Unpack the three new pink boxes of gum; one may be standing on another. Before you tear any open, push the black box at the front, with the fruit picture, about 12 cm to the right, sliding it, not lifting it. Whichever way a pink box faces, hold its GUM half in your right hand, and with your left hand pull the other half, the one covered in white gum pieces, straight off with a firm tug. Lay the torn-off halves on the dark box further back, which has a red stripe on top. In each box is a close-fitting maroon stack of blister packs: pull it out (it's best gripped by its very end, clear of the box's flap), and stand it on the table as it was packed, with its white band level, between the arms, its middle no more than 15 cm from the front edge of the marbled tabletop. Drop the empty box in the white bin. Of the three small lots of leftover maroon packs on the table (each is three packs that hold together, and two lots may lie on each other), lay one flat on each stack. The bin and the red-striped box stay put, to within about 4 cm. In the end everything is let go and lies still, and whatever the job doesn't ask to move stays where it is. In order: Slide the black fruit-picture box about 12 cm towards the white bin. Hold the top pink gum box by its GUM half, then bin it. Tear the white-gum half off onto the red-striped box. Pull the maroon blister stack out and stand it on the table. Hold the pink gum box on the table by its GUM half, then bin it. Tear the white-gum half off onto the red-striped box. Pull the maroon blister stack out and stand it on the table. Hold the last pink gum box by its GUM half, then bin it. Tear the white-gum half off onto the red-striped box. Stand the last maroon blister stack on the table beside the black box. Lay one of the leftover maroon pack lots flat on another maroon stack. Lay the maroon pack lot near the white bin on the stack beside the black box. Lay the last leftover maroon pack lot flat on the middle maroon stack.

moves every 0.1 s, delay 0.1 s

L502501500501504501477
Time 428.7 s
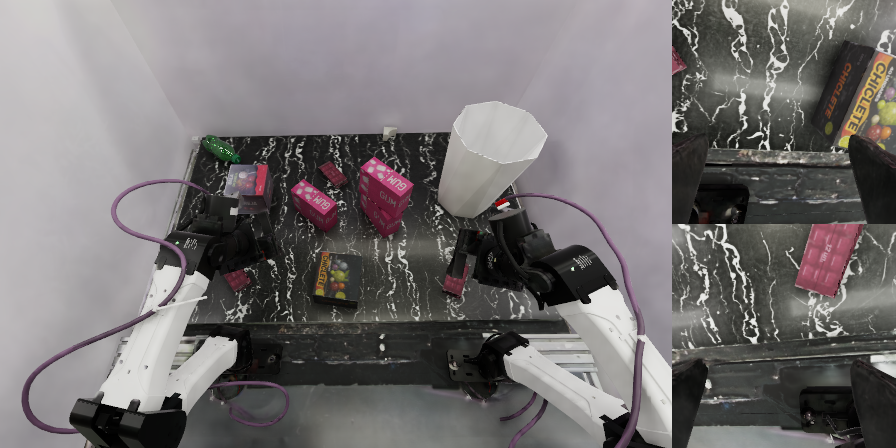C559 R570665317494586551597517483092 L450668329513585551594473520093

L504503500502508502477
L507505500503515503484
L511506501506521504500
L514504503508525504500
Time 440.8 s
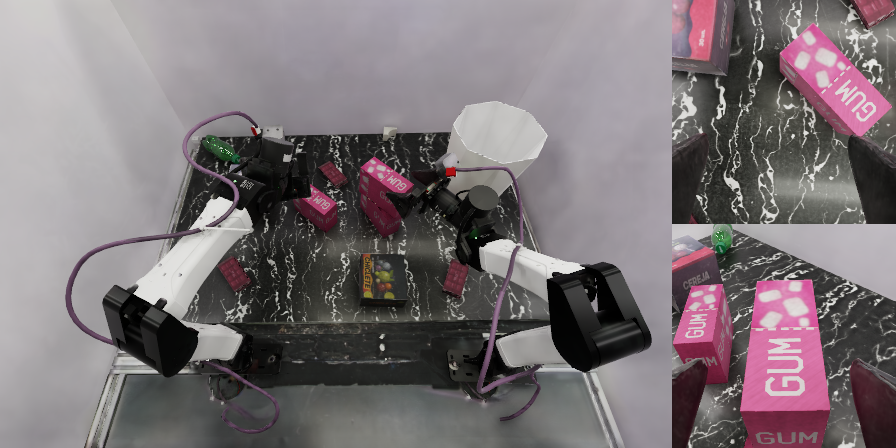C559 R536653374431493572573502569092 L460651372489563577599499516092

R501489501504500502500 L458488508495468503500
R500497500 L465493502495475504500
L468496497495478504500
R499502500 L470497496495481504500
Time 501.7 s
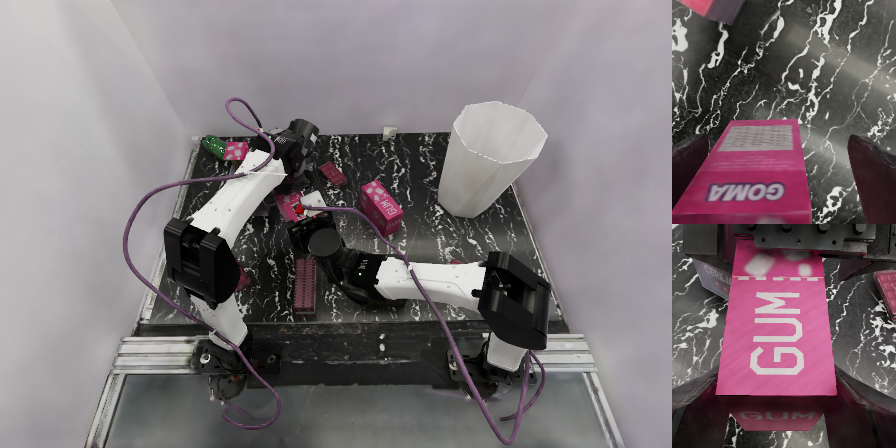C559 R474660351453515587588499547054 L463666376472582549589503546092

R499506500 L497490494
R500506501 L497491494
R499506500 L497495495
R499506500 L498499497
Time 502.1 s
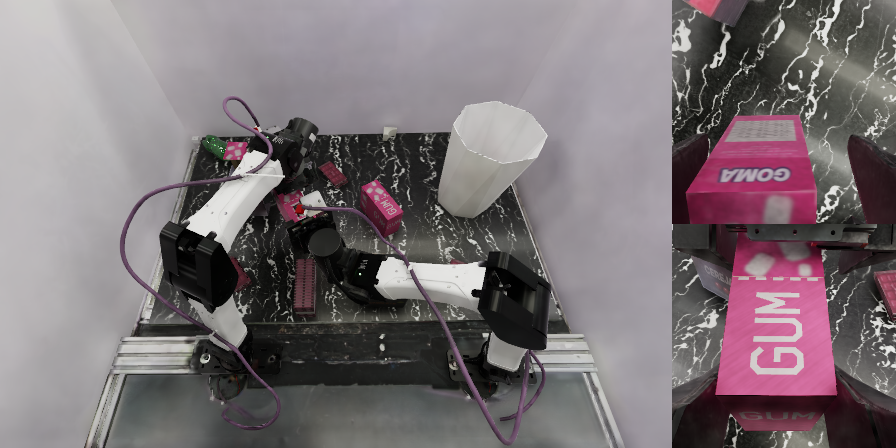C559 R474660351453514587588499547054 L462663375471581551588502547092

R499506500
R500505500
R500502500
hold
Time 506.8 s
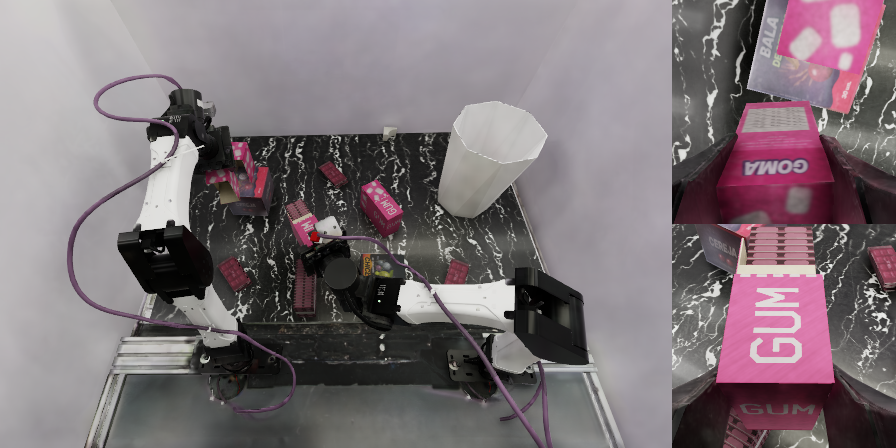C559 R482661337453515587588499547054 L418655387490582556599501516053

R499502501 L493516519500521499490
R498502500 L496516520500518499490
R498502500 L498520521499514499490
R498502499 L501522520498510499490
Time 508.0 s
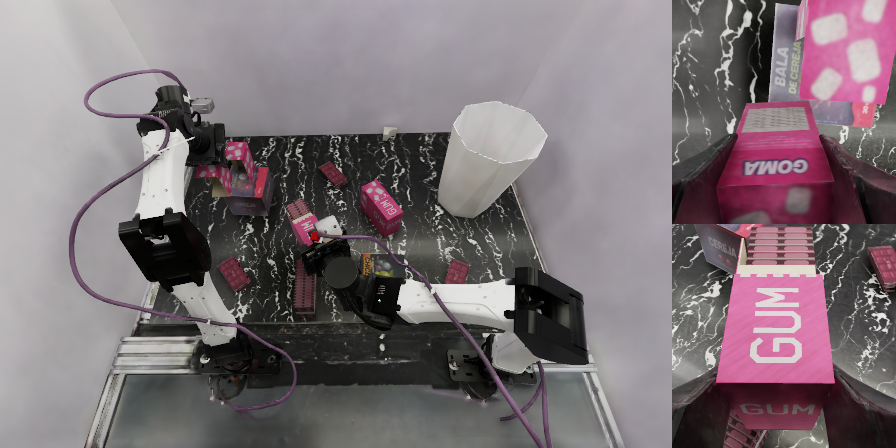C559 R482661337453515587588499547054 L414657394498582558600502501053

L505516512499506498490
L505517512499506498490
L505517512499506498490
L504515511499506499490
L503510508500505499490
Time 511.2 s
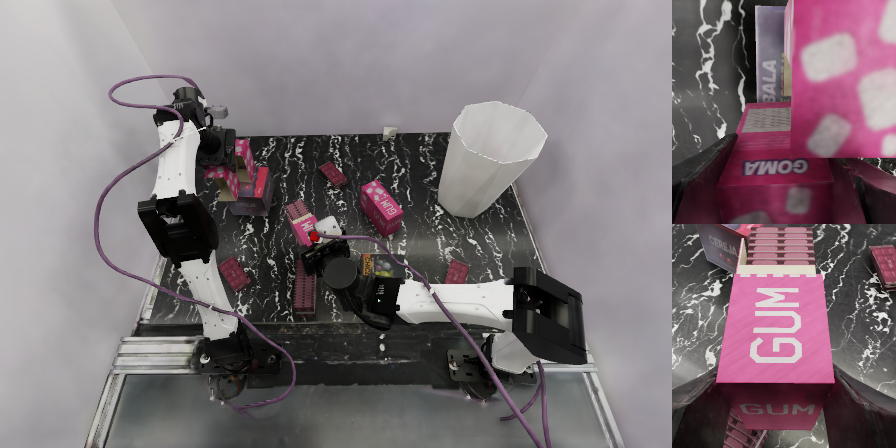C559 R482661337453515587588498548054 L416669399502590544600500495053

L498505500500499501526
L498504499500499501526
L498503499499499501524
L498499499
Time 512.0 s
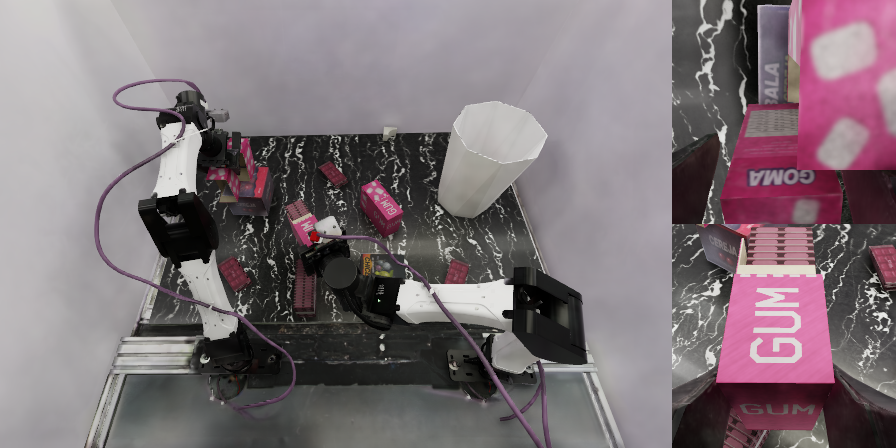C559 R482661337453515587588498548054 L415671399501590543600501496078

L499477488
L500464480
L499455471
L503456462500499499506
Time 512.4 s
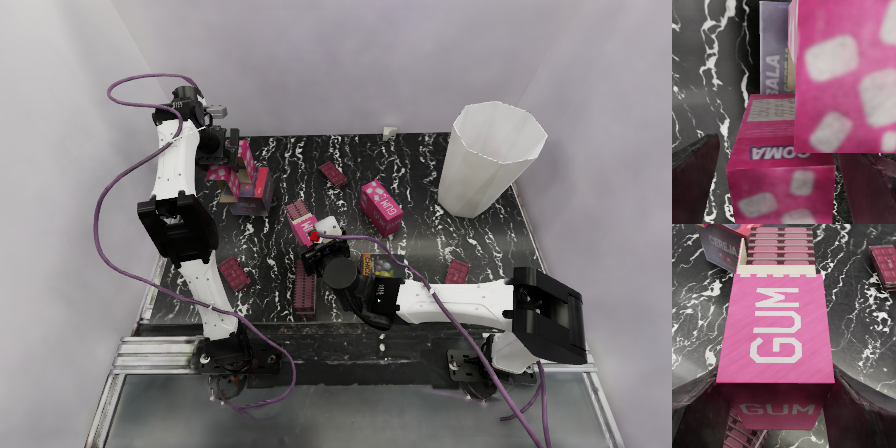C559 R482661337453515587588498548054 L415666398501590544600501496078

L508461455499499499506
L510470451498499499505
L519482455497495499500
L527493462496492498500
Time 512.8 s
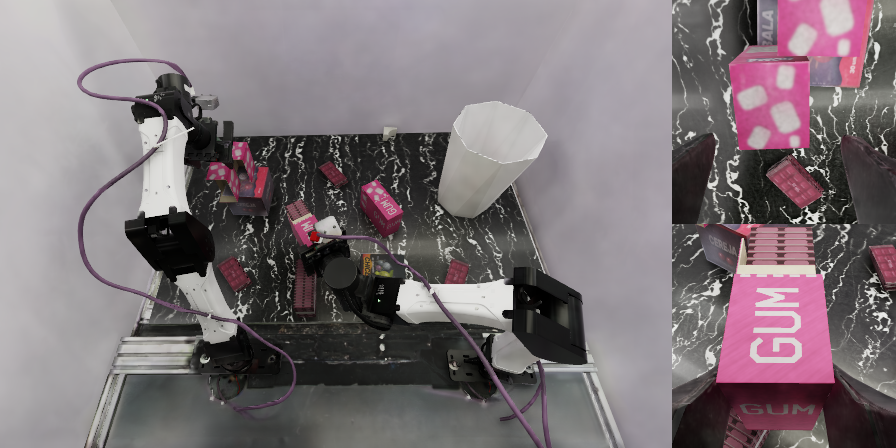C559 R482661337453515587588498548054 L417651387500588548600502496083

L534500467496489498500
L526504479496490498500
L527505485497487498500
L528505490498484499500
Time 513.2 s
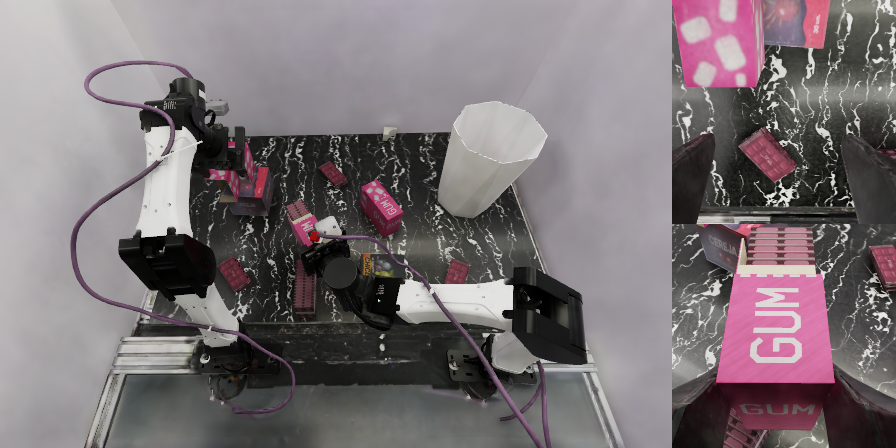C559 R482661337453515587588498548054 L429647377498588548600501502084

L536508489498481499500
L529507492498485499500
L528505493500483499500
L527505493500480500500
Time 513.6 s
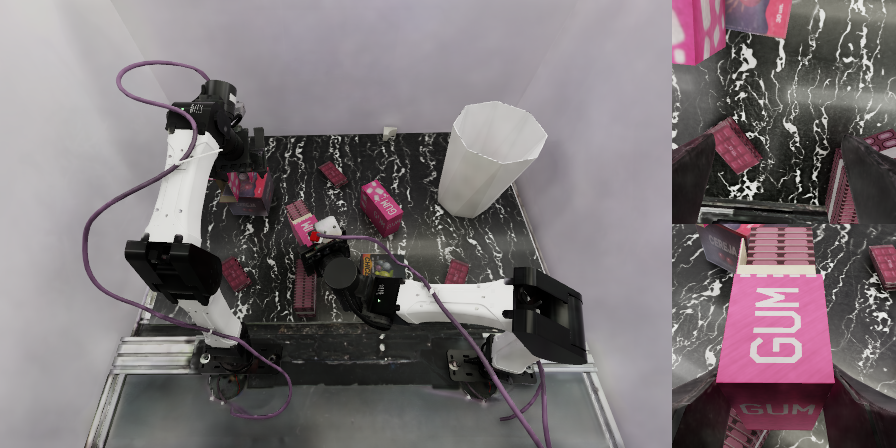C559 R482661337453515587588498548054 L441647375494588547599501512084

L534506492499478501500
L528507492499483500500
L526508493499482501500
L525510495499479501500
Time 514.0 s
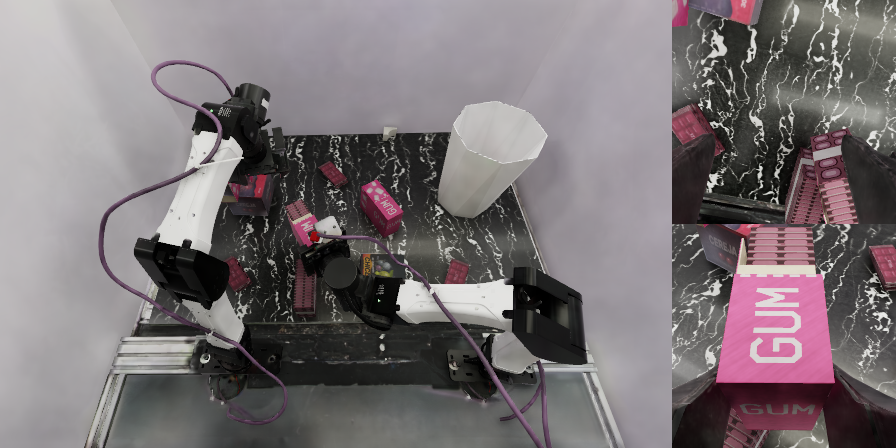C559 R482661337453515587588498548054 L452647372488587547597500524084

L531511495499477502500
L527512497498483502500
L519528498497484502500
L511539497496485503500
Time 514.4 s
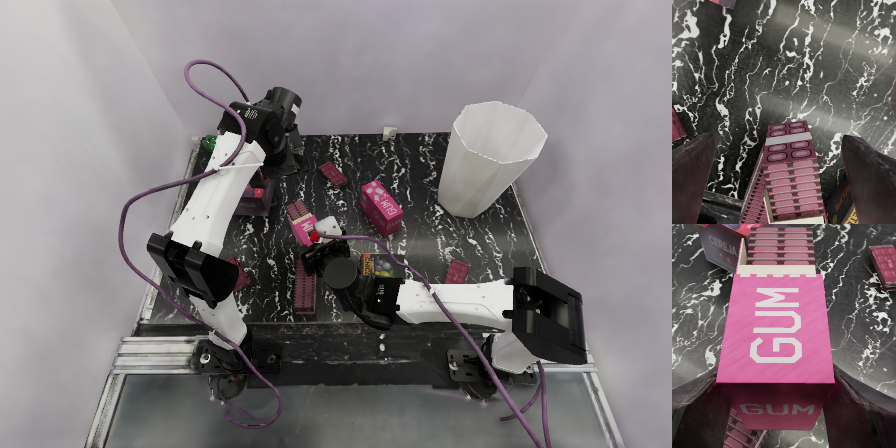C559 R482661337453515587588498548054 L463646370484586548594498535084

L507542498496486504500
L508538496498490503500
L506530497501493502500
L501527497501494502500
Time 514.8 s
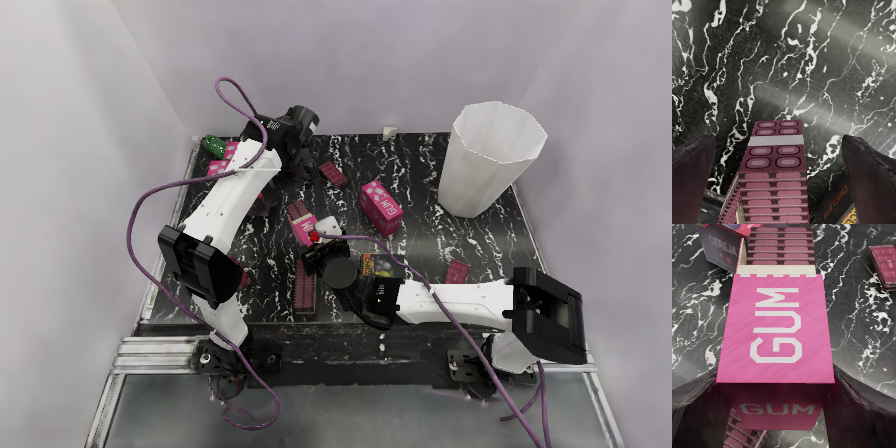C559 R482661337453515587588498548054 L466657368478588542590502543084

L500519496502496501500
L501512497504496501500
L501511496503497501500
L499509497502497501500
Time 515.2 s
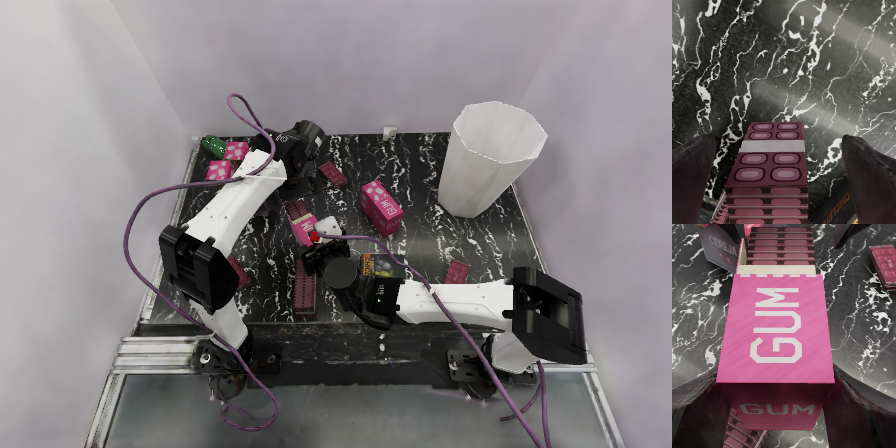C559 R482661337453515587588498548054 L468663365477588542589502545084

L498510498501497502500
L497511497501497502500
L498512496500497502500
L498512494500497502500
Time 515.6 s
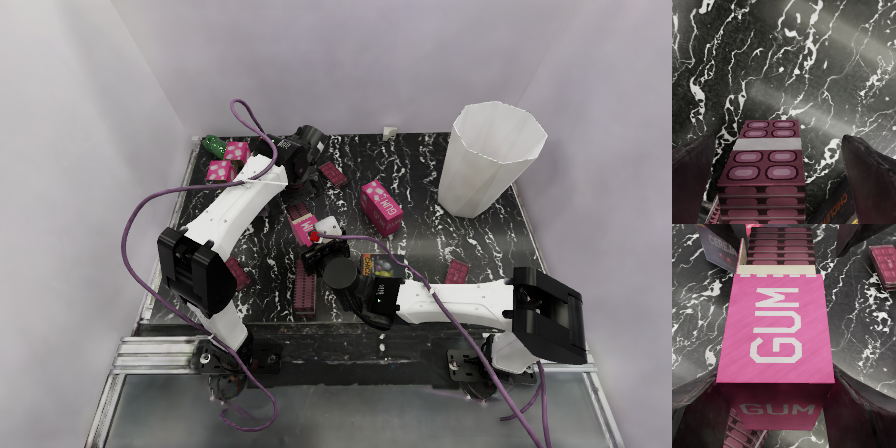C559 R482661337453515587588498548054 L469665364477588543589501545084

L498510496500497502500
L496508497500497503500
L495506499500498503500
L495506499500498503500
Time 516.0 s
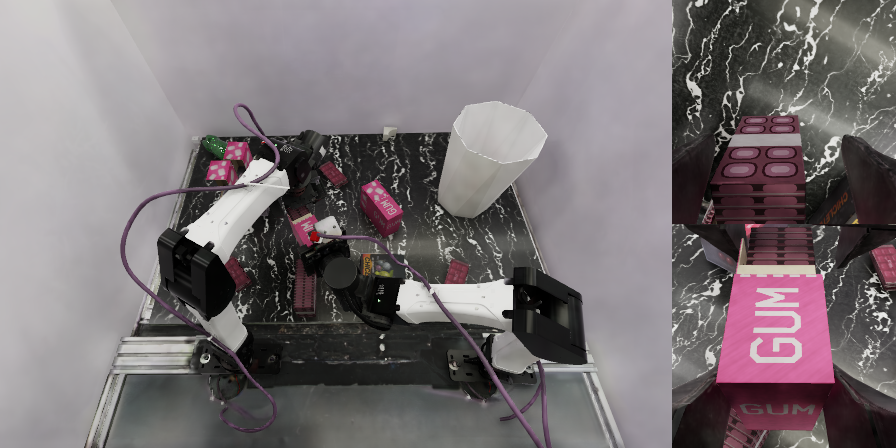C559 R482661337453515587588498548054 L469666363478588543589501545084

L495506499500498503500
L494506499500498503500
L495505498500498502500
L497503499
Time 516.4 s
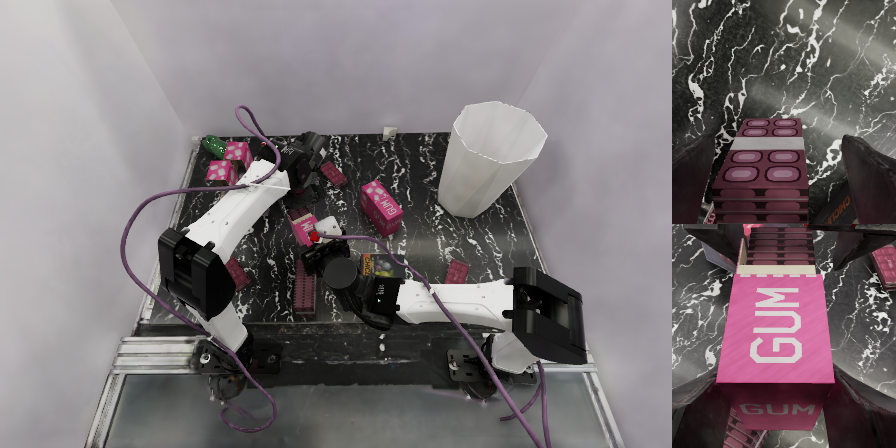C559 R482661337453515587588498548054 L468667363475587543589502546084

hold
hold
hold
hold
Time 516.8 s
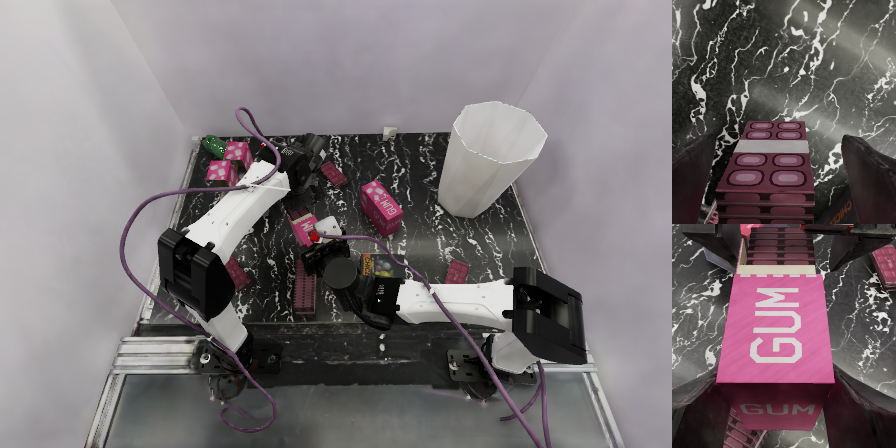C559 R482661337453515587588498548054 L468667363475587543588502547084

hold
L499499497499500498500
L499498494500499496500
L499498494500499496484
L501498496500500496484
L503499499499500497488
L504502500498501497500
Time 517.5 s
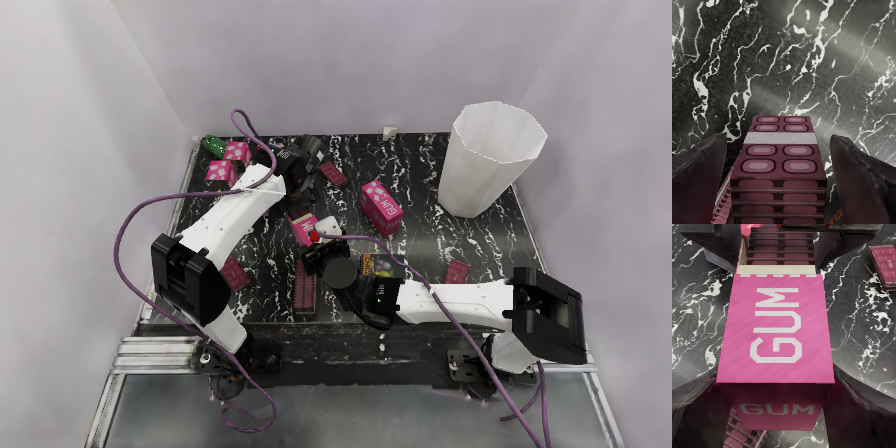C559 R482661337453515587588498548054 L467666362476586544588500548068

L503503500498501498500
L503503500498501498500
L503503500498501498460
L502503500499500499460
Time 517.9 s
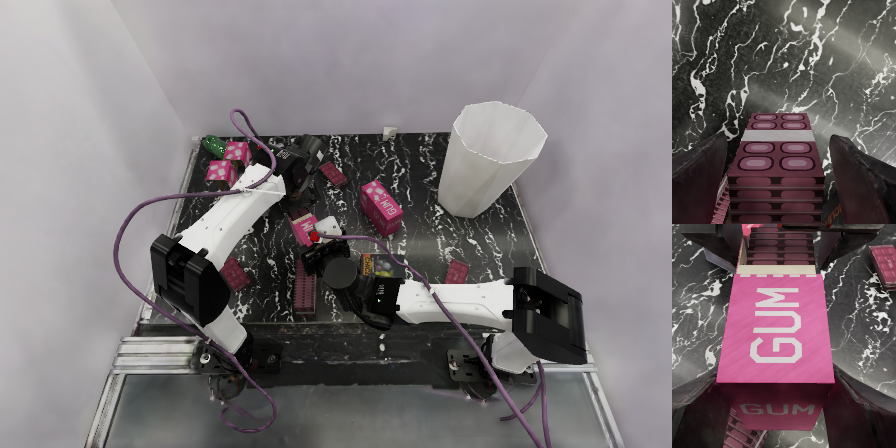C559 R482661337453515587588498548054 L468666361477587544588499547056

L501502501499500499460
R498500499 L501502500499500500460
R498500499 L500502500499500500460
R498499499 L500502500499500500460
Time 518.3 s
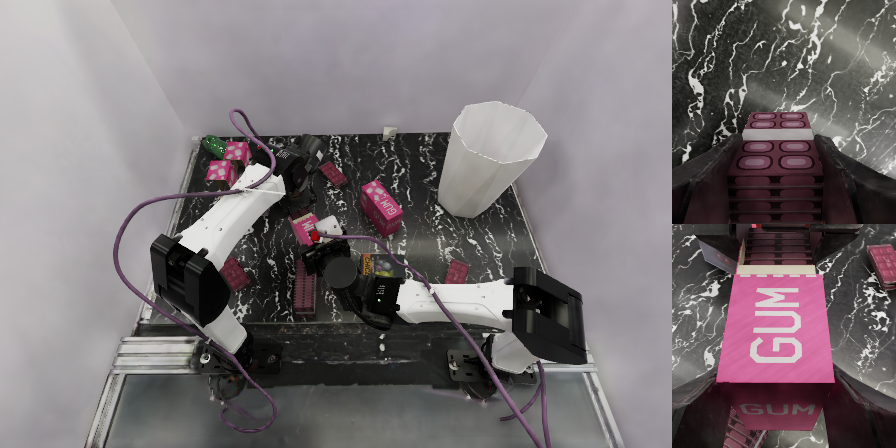C559 R482661337454515587588499547054 L468666361477587544588499547048

R500500497 L500502502
R501500495 L498502504
R503500491 L497502507
R505500487 L495501510
R508499485 L493500514
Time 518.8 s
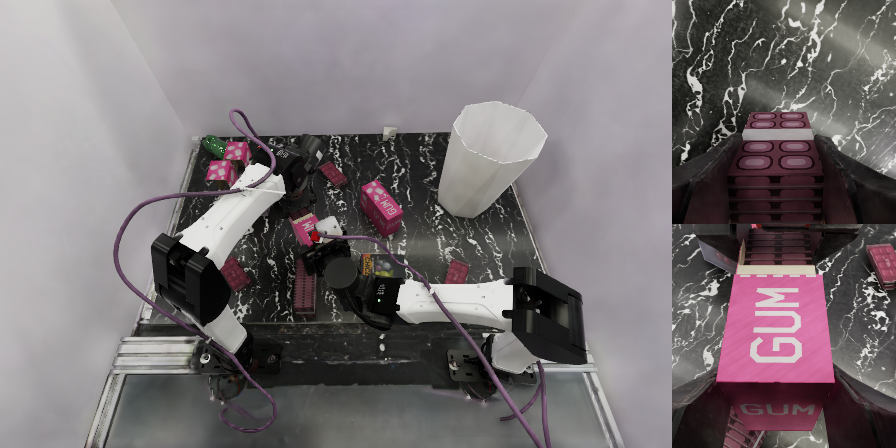C559 R483662337454515587588498547054 L468667361479588542588499548048

R510497481 L490497518
R512495476 L486493523503500502490
R514493474 L483490530506500504490
R515494472 L479489537509499505490
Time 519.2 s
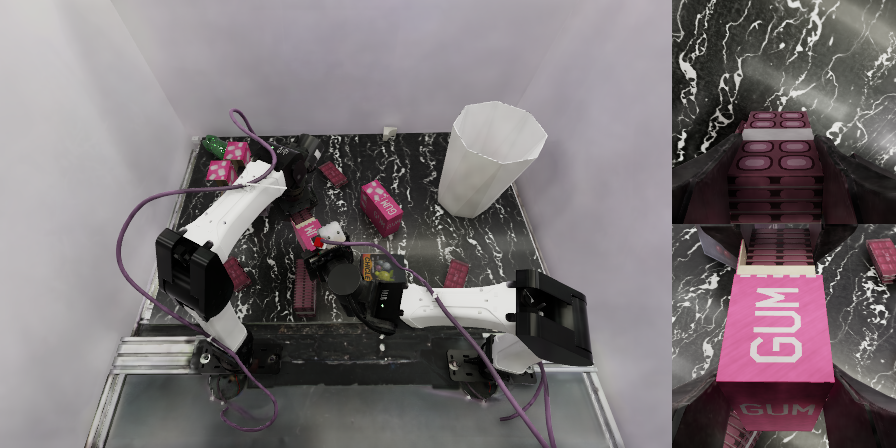C559 R484663334453515587588498548054 L470669360484593534589499546048

R517495471 L474488545512498507490
R518495467 L468487553514498508490
R519494463 L462486561517497510490
R516494468 L460485564520495512490
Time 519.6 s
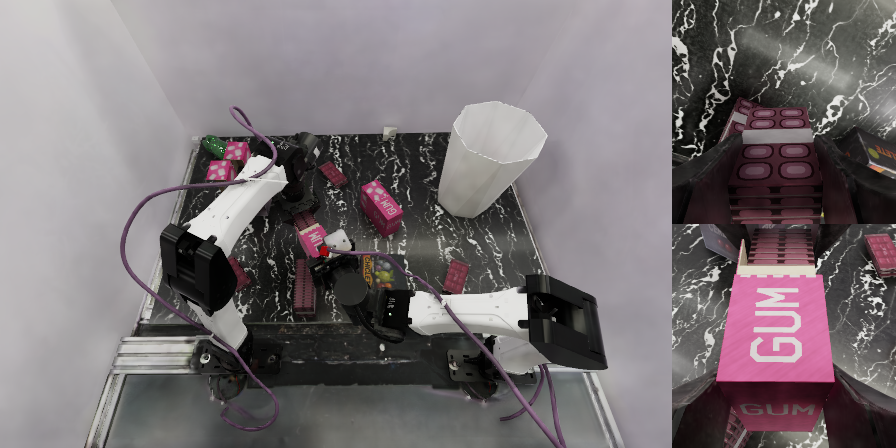C559 R487663329453515587588498548054 L472670356491597523590498543048

R513494474 L459484567524494514490
R511494480 L457483572528492516490
R511495482 L457484573529492516490
R511495482 L457484574530491516490
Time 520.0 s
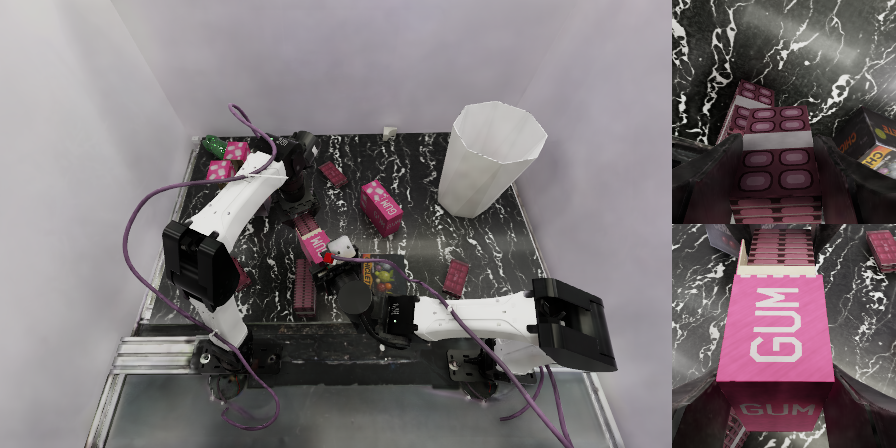C559 R488663327453514587588499548054 L472670355494598518591498541048

R511495482 L457484574530491516490
R511495482 L457484574530490516490
R511495483 L457484574530490516490
R511495483 L457484574530490516490
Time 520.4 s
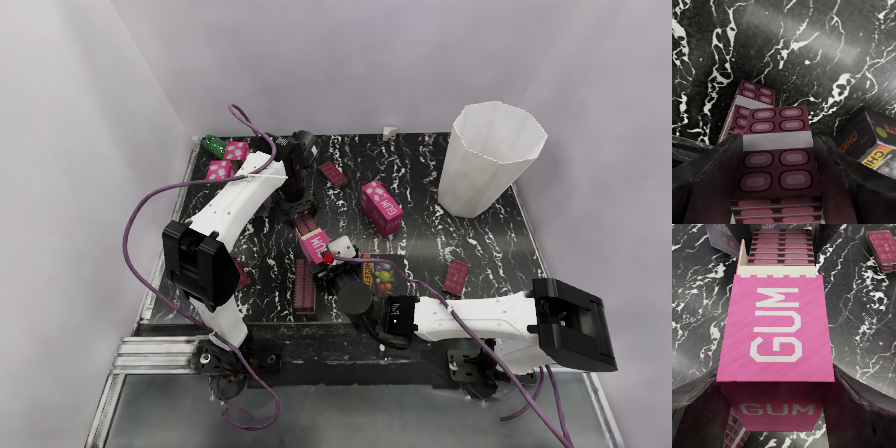C559 R488662327453514587588499548054 L472670355494598518592498540048

R511495482 L458484574530490516490
R511495482 L458484574530490516490
R511495483 L458484574530490516490
R511495483 L457484574530490516490
R500500500500500500490 L500500500500500500490
hold
L498500503
R499499498 L497500504
R499500497 L497500504
R500500498 L497500504
L497500504
L497500503
L497500503
L497500503
L497500503501499501519
L497500503501499501519
L498500503501499501518
hold
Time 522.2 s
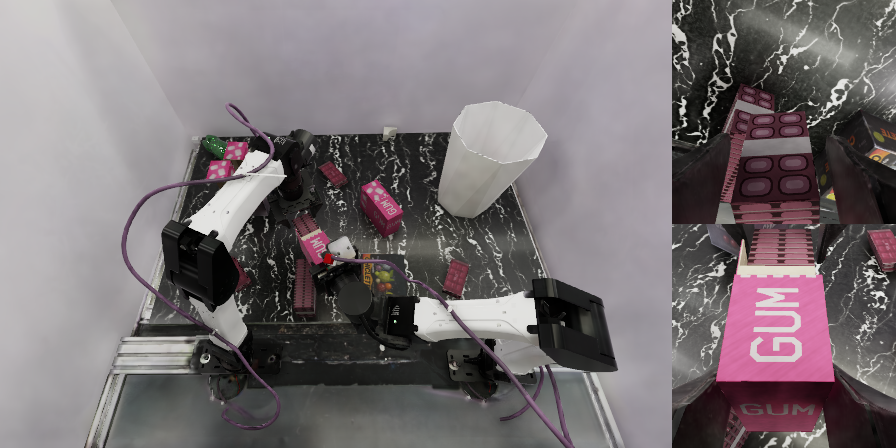C559 R487663327452515587587499548054 L471670357493598520591497542066

R500497502 L504500495
R500497502 L503500495
R500497502 L503500495
R500497501 L503500495501501502500
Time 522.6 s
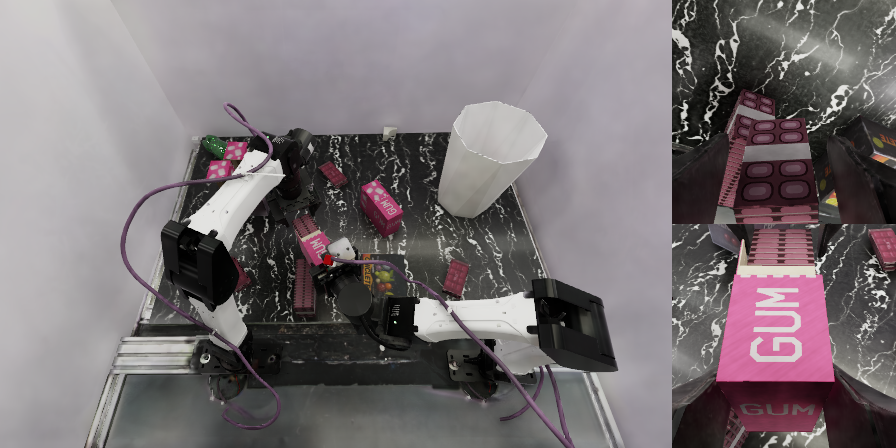C559 R487663327452515587587499548054 L471670357493598520591498542066

R500497501 L502499495504499503500
R500497500 L501498494507498505500
R500497501 L499496494510495505500
R499498500 L498492495513494505500
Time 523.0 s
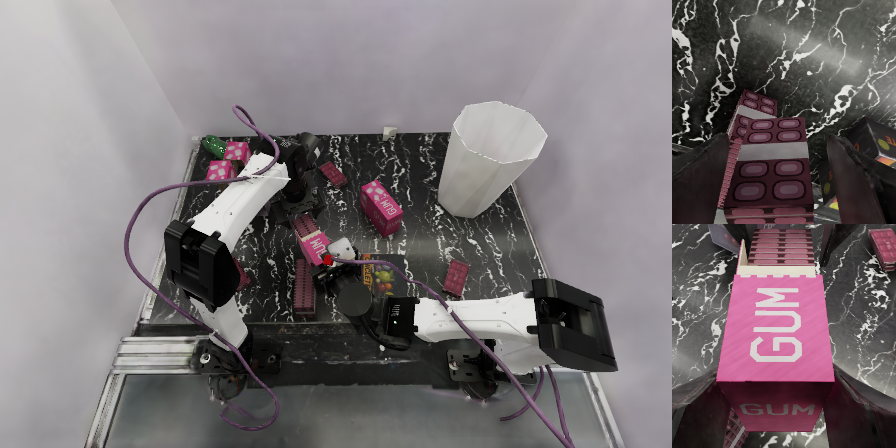C559 R487663327452515587587499548054 L472672355488597522591502540066

R500498500 L498487497516493505500
R499498500 L498486499517493505500
R500498500 L498488499517493506500
R500498501 L497491500515493505500
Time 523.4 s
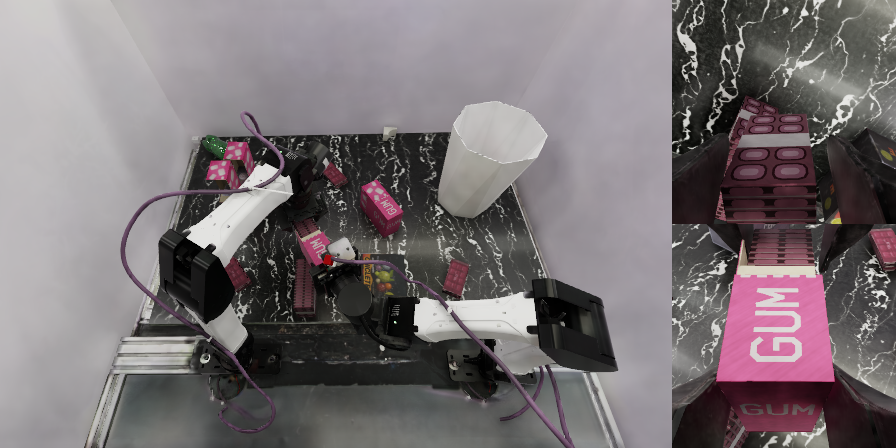C559 R487663327452515587587499548054 L473670353482593533590502543066

R500498500 L496491500514493505500
R500498500 L495492502511494503500
R499498500 L495492502509495501500
R500498501 L495493502506496500500
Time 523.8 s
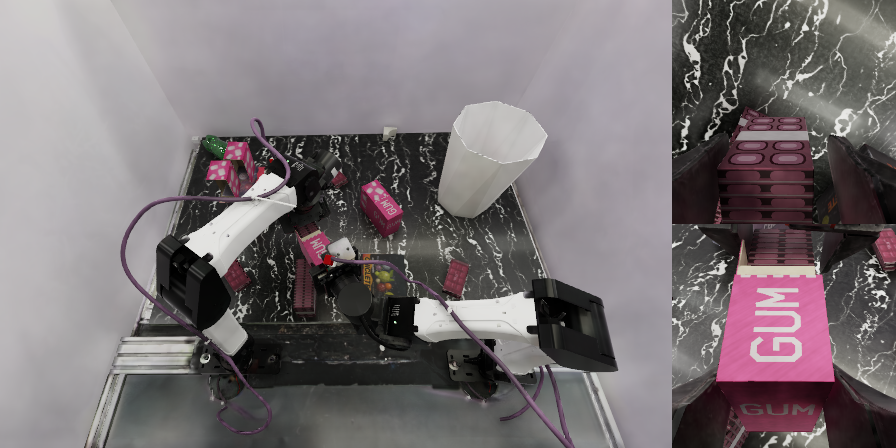C559 R487663327452515587587499548054 L473669353476588540589503546066

R500498501 L495494501505497499500
R500498500 L496494500504498499500
R499498500 L496494500504498499500
R499498500 L497494499504498499500
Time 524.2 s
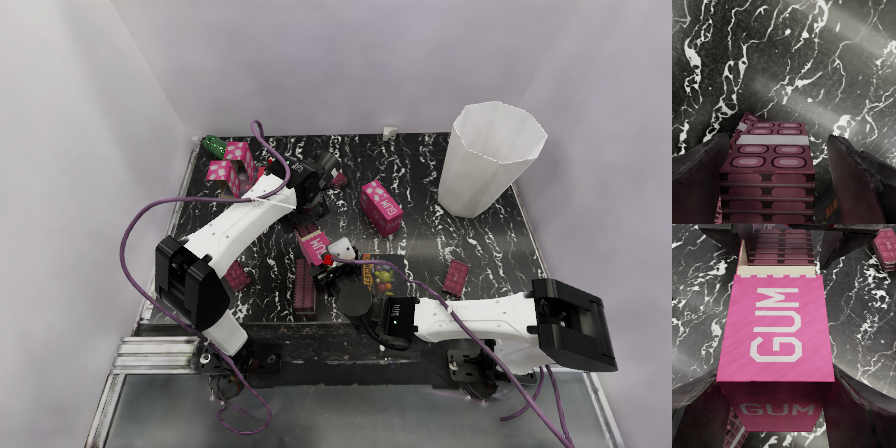C559 R487663327452515587587499548054 L473669353476587542588502547066

R500498500 L498496500503499499500
hold
R500498500
L501502500
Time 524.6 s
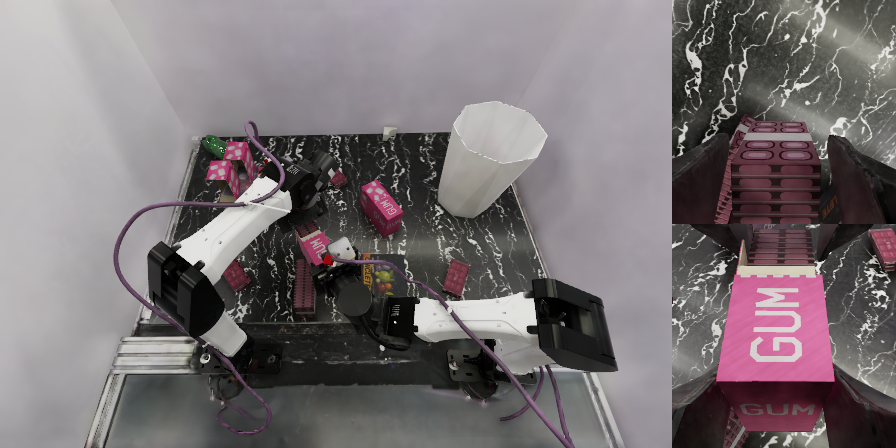C559 R487663327452515587587499548054 L472667353476586544587499548066

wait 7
L500503500497500500500
L500505499494500499500
L500507499491500498500
L501509498489501497500
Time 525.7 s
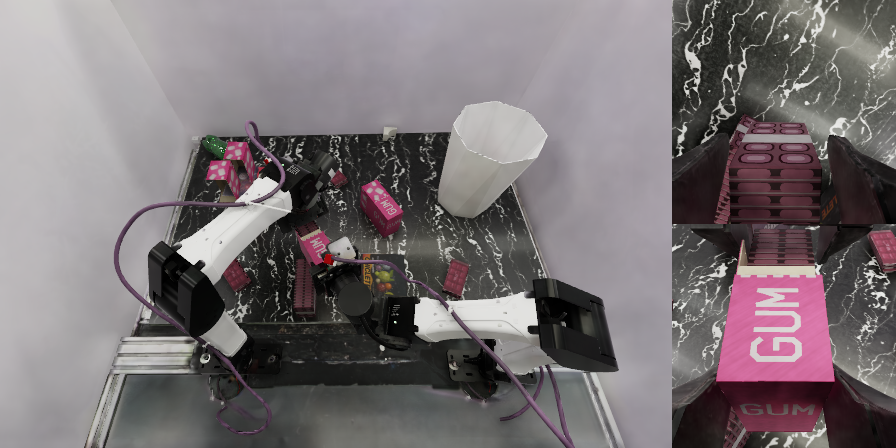C559 R487662327452514587588499548054 L472668353476587543588500548066

L501507498489501496500
L501504498489501495500
L501500498492502496491
L501499498494502497491
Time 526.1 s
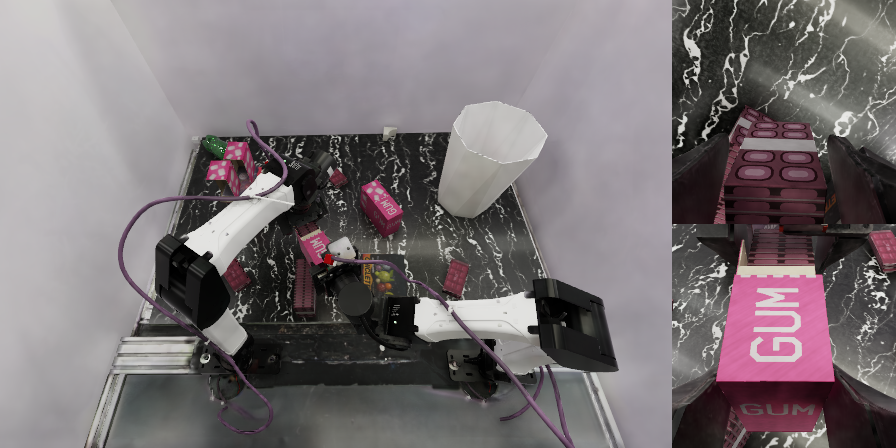C559 R487662327452514587588499548054 L472671353478591535587502550064

L501498498495503498494
L501498499496503498500
L501498499496502498500
L501497500497502498500
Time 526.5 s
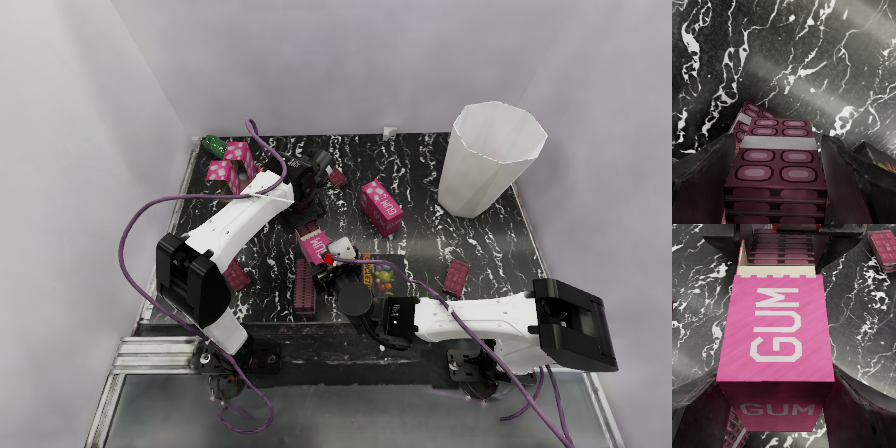C559 R487662327452514587588499548054 L472671353479592534587502549057

L500498500498501499460
L500499499498501500460
L500500499499501500460
L500500499499501500460
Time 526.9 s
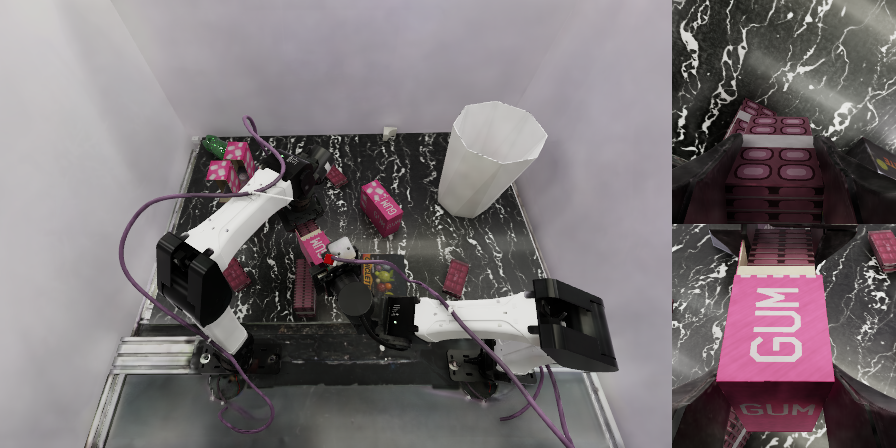C559 R487662327452514587588500548054 L472670353480592533588502548048

L500500499499501500460
L500498499502501501490
L500496500504500502490
L499493500507500504490
L498490501510500505490
L497488502513499506490
L497486502515499507490
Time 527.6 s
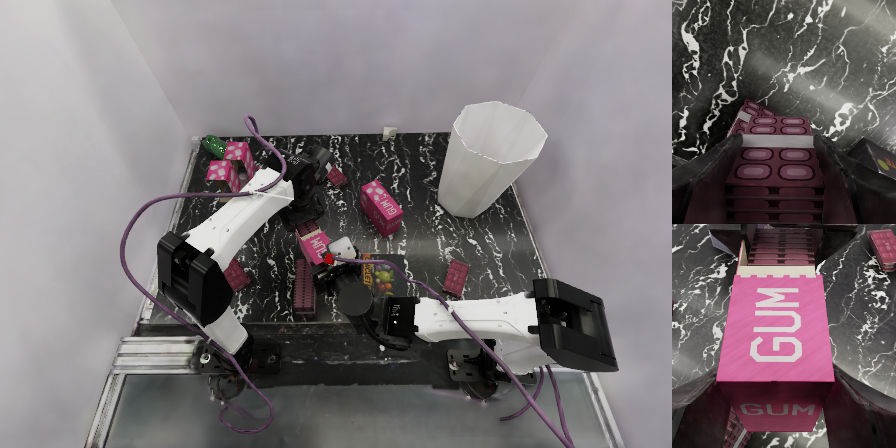C559 R488662327453514587588500548054 L473670353479591535588503547048

R500501498 L495488503513498505490
R501501496 L494491504510498504490
R503502493 L492493507507498503490
R505503491 L491494509507498502490
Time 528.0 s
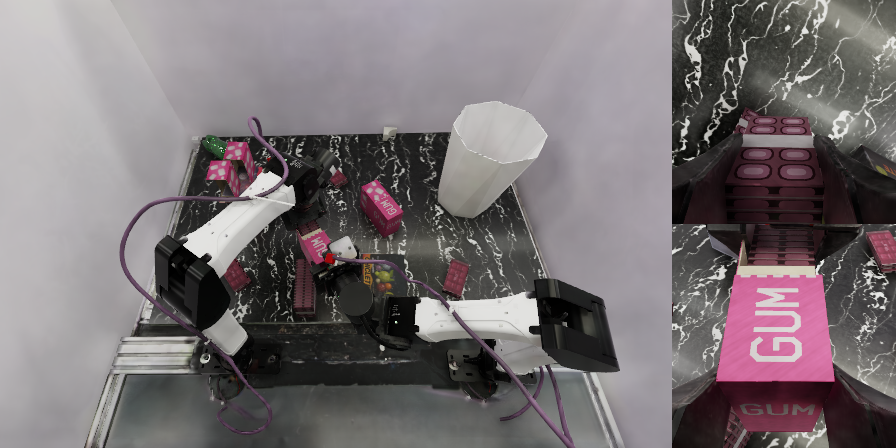C559 R488662327453514587588500547054 L473668353477589540588502547048

R506503489 L491494510507498502490
R507503488 L490494512507498503490
R508503486 L488493515508498503490
R508504485 L486493518508498504490
